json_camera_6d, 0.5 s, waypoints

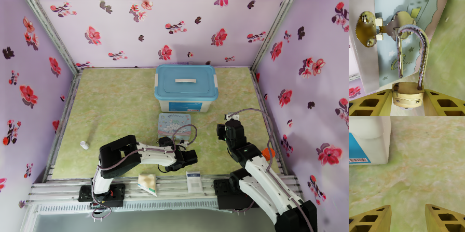R 244 45 913, 1 -41 91, 100 3 0, 31. L -55 133 952, -30 -38 88, 14 89 43, 28. Camera 935, 2 -51 -86
{"right": {"position": [0.244, 0.045, 0.913], "rotation": [0.024, -0.910, -0.414, 1.000, 0.026, 0.001], "gripper": 0.031}, "left": {"position": [-0.055, 0.133, 0.952], "rotation": [0.944, -0.251, 0.212, 0.138, 0.890, 0.435], "gripper": 0.028}}

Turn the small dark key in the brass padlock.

{"right": {"position": [0.247, 0.046, 0.914], "rotation": [0.028, -0.911, -0.412, 0.999, 0.033, -0.006], "gripper": 0.030}, "left": {"position": [0.010, 0.116, 0.950], "rotation": [0.957, -0.255, 0.141, 0.145, 0.836, 0.530], "gripper": 0.000}}
